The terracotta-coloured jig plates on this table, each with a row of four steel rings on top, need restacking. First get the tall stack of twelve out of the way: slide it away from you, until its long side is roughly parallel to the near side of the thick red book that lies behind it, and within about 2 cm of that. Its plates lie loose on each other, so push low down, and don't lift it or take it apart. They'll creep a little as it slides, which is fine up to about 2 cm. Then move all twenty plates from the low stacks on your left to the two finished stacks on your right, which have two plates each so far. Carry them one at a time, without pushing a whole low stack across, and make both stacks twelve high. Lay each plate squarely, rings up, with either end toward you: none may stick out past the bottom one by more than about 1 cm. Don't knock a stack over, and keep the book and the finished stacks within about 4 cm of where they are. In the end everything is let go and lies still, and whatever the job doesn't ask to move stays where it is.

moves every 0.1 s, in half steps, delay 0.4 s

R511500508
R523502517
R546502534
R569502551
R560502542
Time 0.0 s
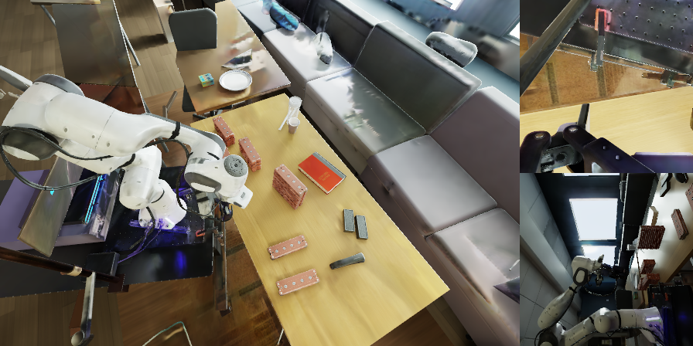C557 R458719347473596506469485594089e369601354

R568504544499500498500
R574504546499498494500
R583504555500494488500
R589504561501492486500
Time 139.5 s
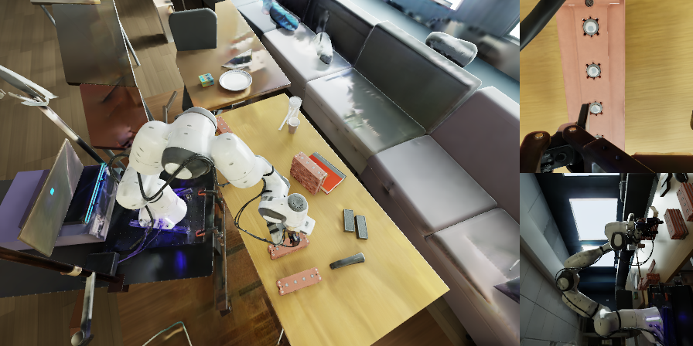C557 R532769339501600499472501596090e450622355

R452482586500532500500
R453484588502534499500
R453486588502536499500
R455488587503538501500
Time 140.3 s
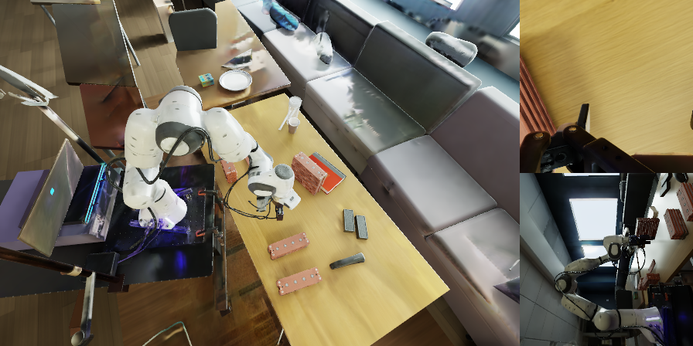C557 R520767367500600498501502600090e443616369

R458496585503542501500
R459496582503540501500
R462498583503540501500
R462500583504540500500
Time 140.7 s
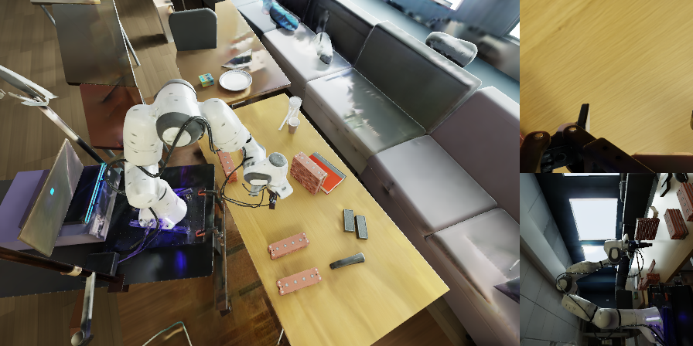C557 R515768381500600498521502598090e440615375

R462502580504540500500
R462504580503540501500
R463508582503540501500
R465510581503540501500
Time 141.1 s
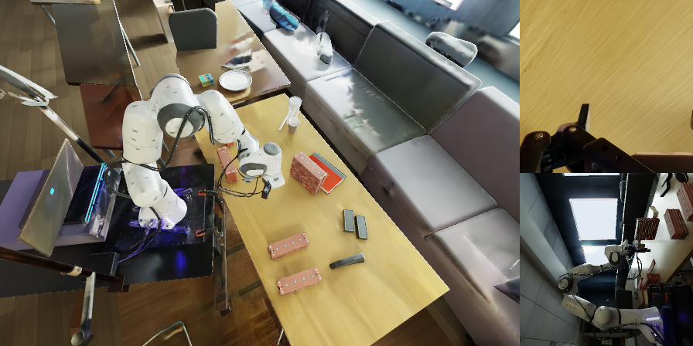C557 R510769395500600498539502592090e438614382

R466516583501538502500
R466518583501538502500
R470520585501538502500
R472522589500538500500
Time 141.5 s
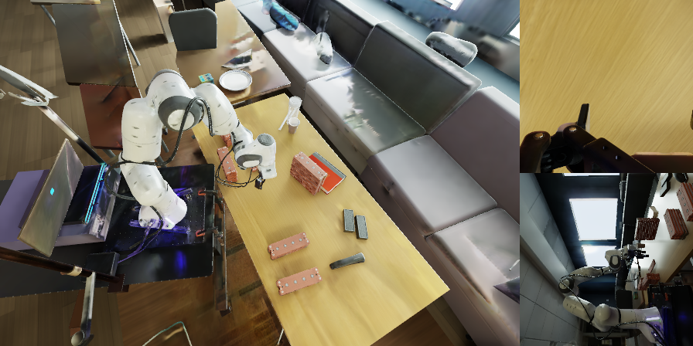C557 R505769406500600499555501584090e435615387

R475522592500536500500
R475524592501534502500
R477526591501532502500
R477528591501532502500
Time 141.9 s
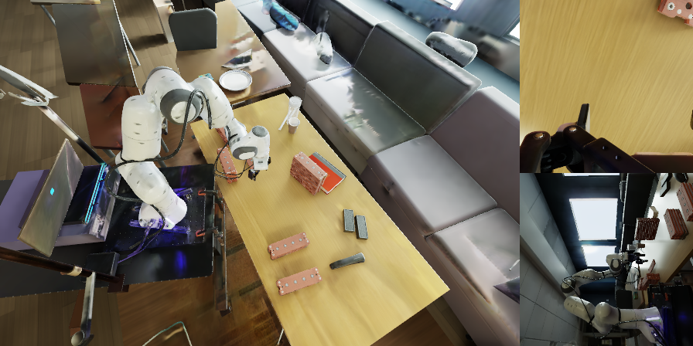C557 R498771421500600499571501571090e432616395

R477528591501530502500
R475528592501526502500
R475530592502522503500
R476528584500520504500
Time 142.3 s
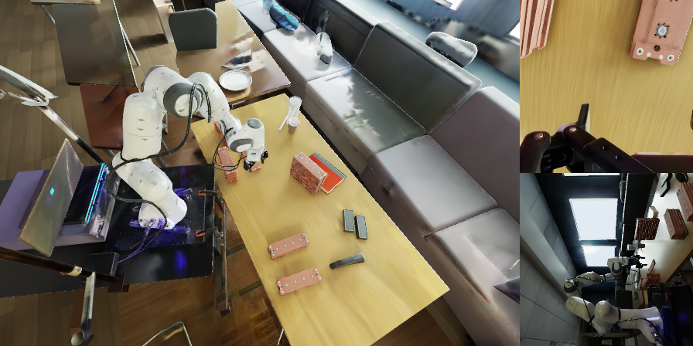C557 R493774434501600499581500559090e429619402

R483524564500516504500
R484522554501510506500
R487520546499506507500
R487518542499504507500
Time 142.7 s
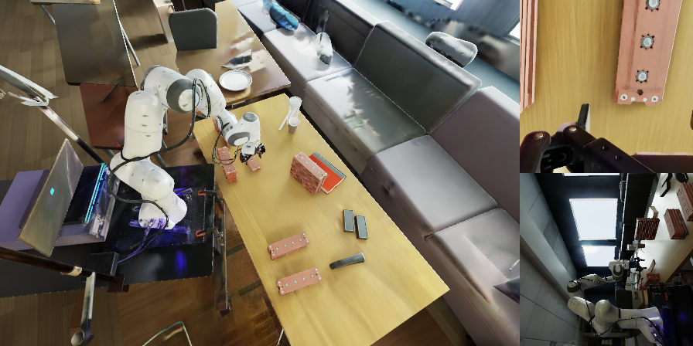C557 R489777446502600500587498550090e427622408

R485516538499504507500
R484514534499504507500
R484514529500504509500
R486514524500504509500
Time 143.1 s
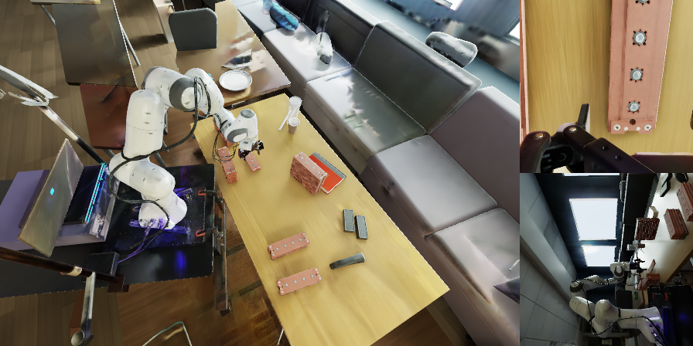C557 R487780454503600500588497547090e425626413

R486514524500502509500
R484514525500502509500
R483514523500502509500
R484512520500504509500
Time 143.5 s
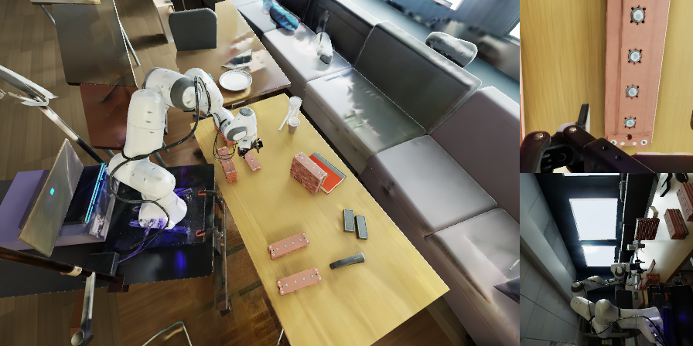C557 R486781458503600500589497546090e424627415

R485508515500504509500
R488506511500504509500
R487506510500502509500
R487504510500502509500
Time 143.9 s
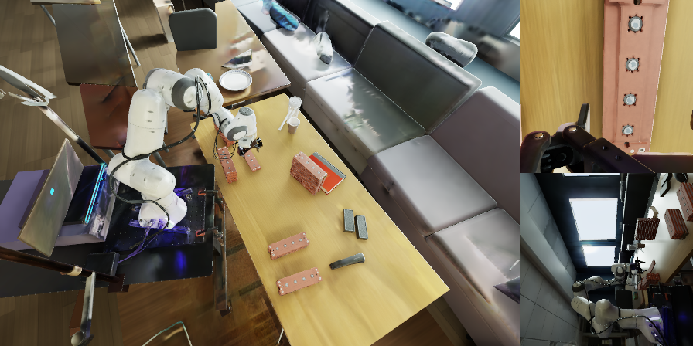C557 R486782460504600500588497547090e424629417

R490504508499502507500
R494504506
R499502503
hold
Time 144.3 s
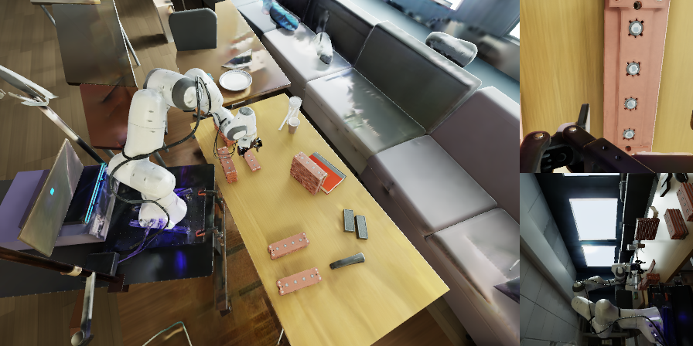C557 R485783461503600499589498546090e424629417

hold
hold
hold
R500518500
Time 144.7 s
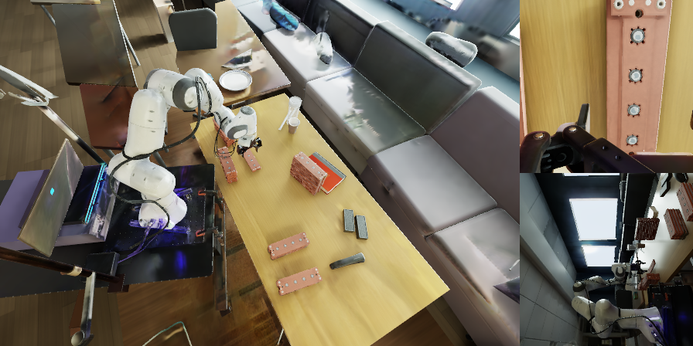C557 R484783462500600499590500544090e424630417

R500538500501498502500
R501556502
R506568503
R511558503
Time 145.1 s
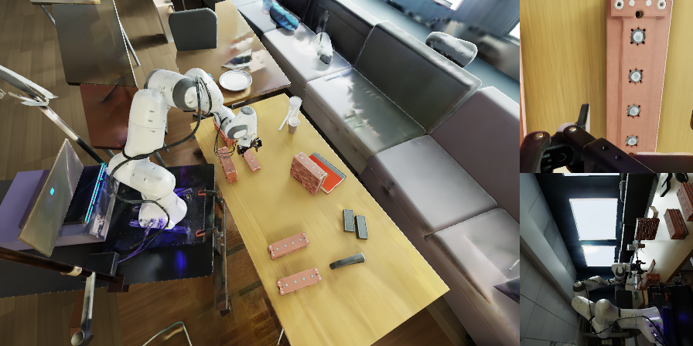C557 R484783462500600499589501545090e425631418

R513544507503498494500
R513526507503498494500
R511512508504500495500
R510502506
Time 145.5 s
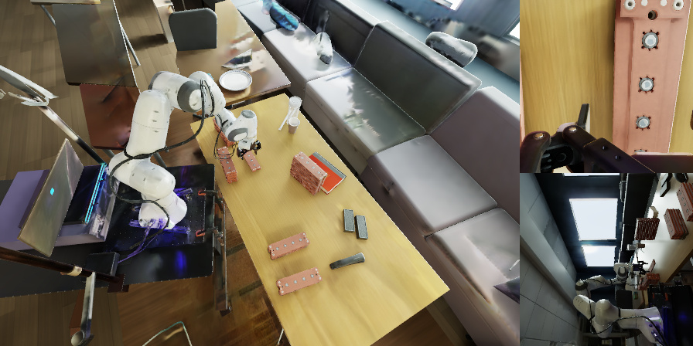C557 R483791461497600498589503545090e427634420

R510498506
R509498504
R508500502
R505500502503500496460
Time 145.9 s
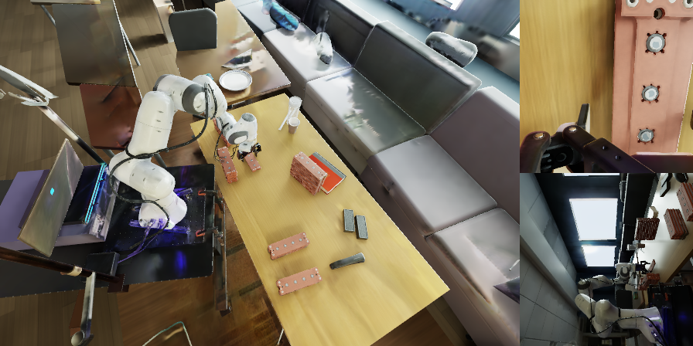C557 R483794461498600498589503546090e429638421

R503500501501500497460
R499500498499500498460
R498500497499500498460
R498500497499500498460
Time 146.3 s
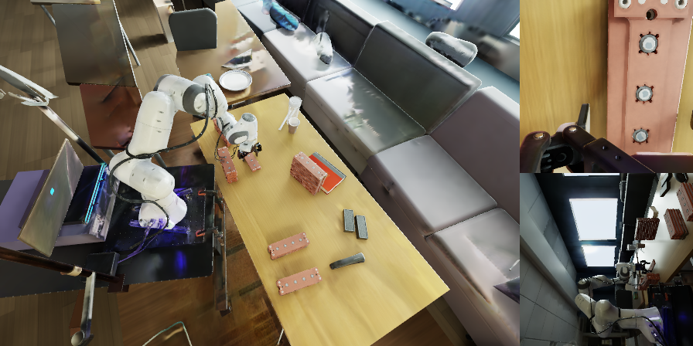C557 R484794462499600500589501546087e429638421

R499500498499500498460
R499500498499500498460
R499500498499500498460
hold
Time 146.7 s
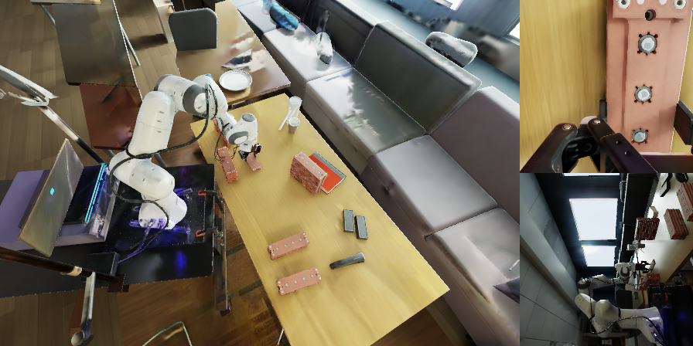C557 R484794462499600500589501546061e429638421

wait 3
R498484497
R500468496
R506450474
R514434451
R520428429500496500490
R523428414500494500490
R523436405501490502490
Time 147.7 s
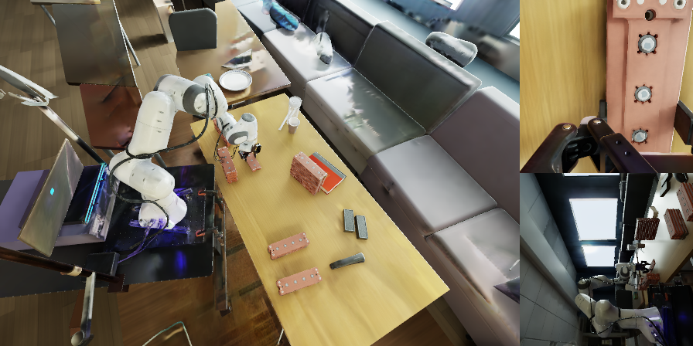C557 R485794462500600500589500546061e429637420

R522442401499486503490
R521446402499484503490
R522450403501482502490
R523452405500480500490
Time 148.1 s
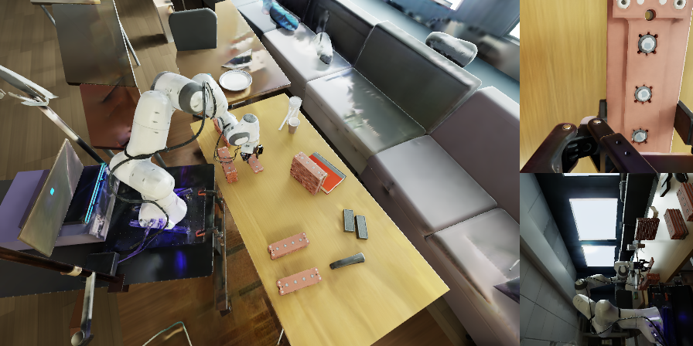C557 R488788454501600500589500547061e429632416

R521454406500478500490
R522454408501476502490
R522456408501474502490
R523456409501474502490
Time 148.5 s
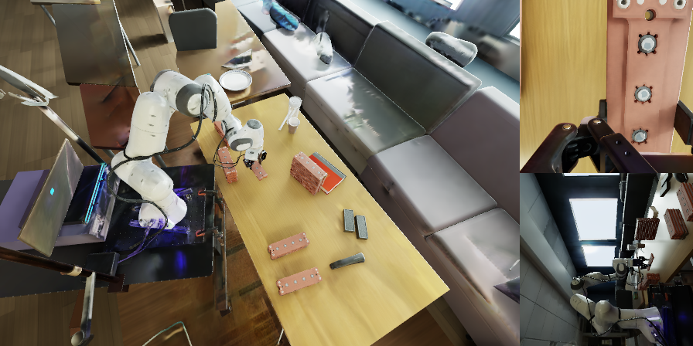C557 R494783437500600499585500553061e433626408

R523458409503474501490
R521460410503472501490
R522460412502472499490
R522462412500470500490
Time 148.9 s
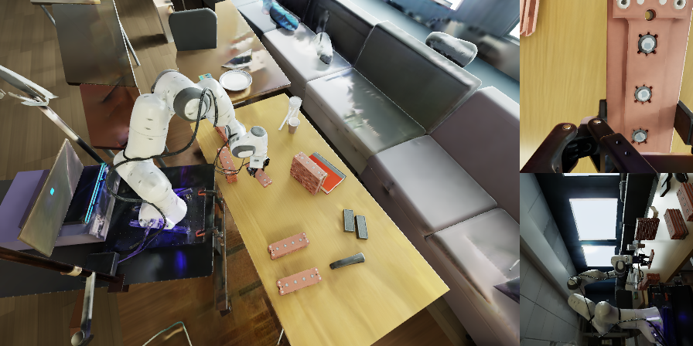C557 R498780423500600499578501562061e436623401

R523462414500470500490
R521462415503470501490
R522464412503470501490
R524464411503468501490
